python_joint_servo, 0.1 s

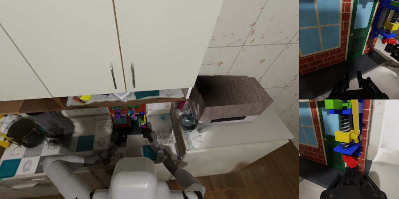R joints 18 22 -52 -75 30 -18 -12, 550 -21 84, 89 47 0, 47 -89 0, 13. L joints -73 54 126 -102 -84 -36 25, 503 139 80, 86 -43 -27, -40 -90 16, 18. Camera -78 -32 1231, 63 -2 -77, -1 -100 2
right.servo_j([0.315, 0.385, -0.908, -1.310, 0.517, -0.311, -0.211])
right.gripper.move(0.013)
left.servo_j([-1.267, 0.935, 2.192, -1.787, -1.473, -0.623, 0.434])
left.gripper.move(0.018)

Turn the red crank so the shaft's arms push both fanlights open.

right.servo_j([0.308, 0.376, -0.922, -1.314, 0.511, -0.317, -0.204])
right.gripper.move(0.006)
